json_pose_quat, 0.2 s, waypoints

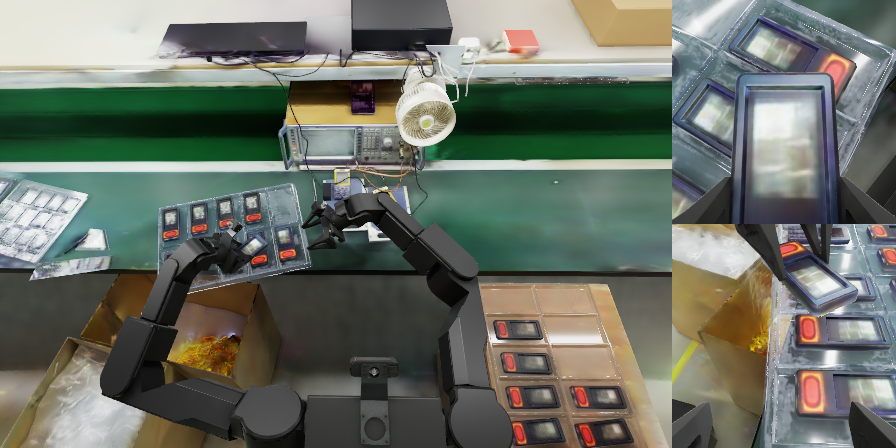R 489 163 899, -23 85 -48, 96 26 0, 70. L 461 349 859, 47 -49 -73, -72 -70 1, 53. Camera -123 48 1860, 56 3 -83, 2 -100 -3
{"right": {"position": [0.489, 0.163, 0.899], "rotation": [0.405, -0.521, -0.684, -0.311], "gripper": 0.070}, "left": {"position": [0.461, 0.349, 0.859], "rotation": [0.147, 0.858, -0.361, 0.335], "gripper": 0.053}}

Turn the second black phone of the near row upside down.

{"left": {"position": [0.464, 0.331, 0.870], "rotation": [0.177, 0.828, -0.413, 0.335], "gripper": 0.042}}
